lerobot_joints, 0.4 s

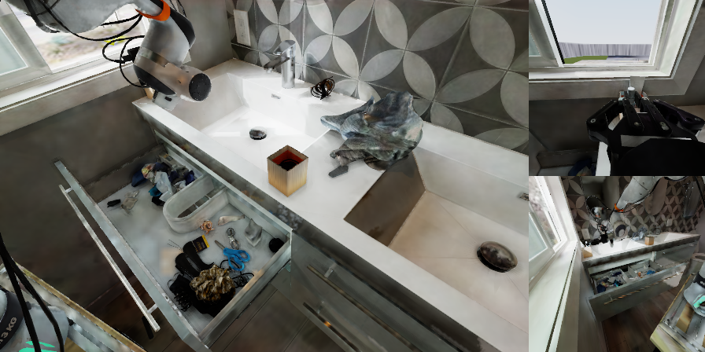R joints -3 32 8 -106 99 115 42, 694 259 107, 33 93 -14, 94 -33 -1, 20. Camera 118 -495 448, 61 36 -71, 46 -89 -6
{"j1.pos": -3.0, "j2.pos": 31.8, "j3.pos": 8.0, "j4.pos": -106.4, "j5.pos": 99.4, "j6.pos": 115.2, "j7.pos": 41.7, "grip.pos": 23}

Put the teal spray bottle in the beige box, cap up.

{"j1.pos": -2.8, "j2.pos": 31.6, "j3.pos": 8.0, "j4.pos": -106.2, "j5.pos": 99.1, "j6.pos": 115.6, "j7.pos": 42.2, "grip.pos": 55}
